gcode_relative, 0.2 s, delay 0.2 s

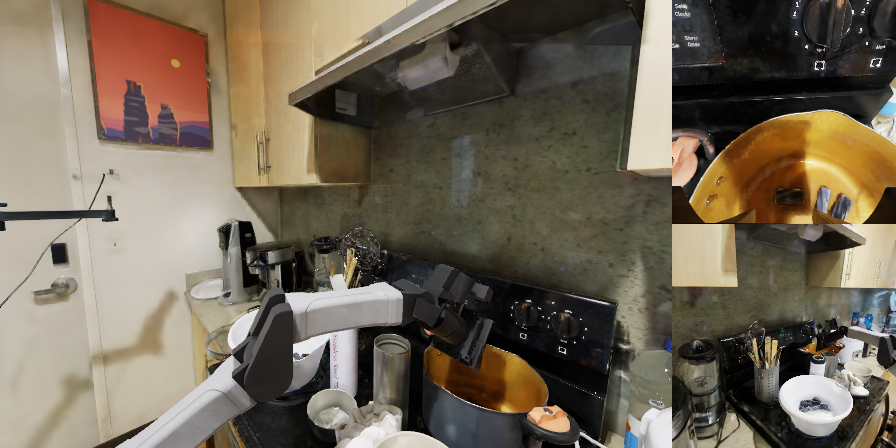R 598 -277 151, 80 -18 -56, -23 -97 -1, 48. Camera 11 -435 517, 73 67 -12, 67 -74 0

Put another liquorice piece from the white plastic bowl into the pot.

G91 G1 X-33.8 Y12.5 Z13.2 A0.9 B2.2 C-3.3 S48.9
